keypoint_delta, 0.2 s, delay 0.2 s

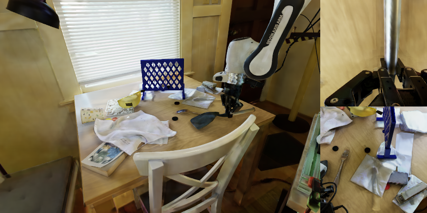R 310 440 688, 0 100 -1, 27 -1 -96, 20. Camera 470, -3 48 88, 100 6 0

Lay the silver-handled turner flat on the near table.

R502511496505499485493500523
